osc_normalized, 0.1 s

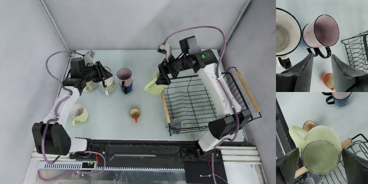R 297 -82 308, 19 77 -61, 88 -41 -24, 73. L 367 195 228, 72 -51 -48, -17 -79 59, 31. Camera -174 -3 966, 51 4 -86, 2 -100 -3

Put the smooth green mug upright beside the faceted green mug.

[-0.027, 0.022, -0.011, 0.087, 0.059, -0.028, -0.35, -0.052, -0.051, -0.010, -0.106, -0.001, -0.033, 0.24]
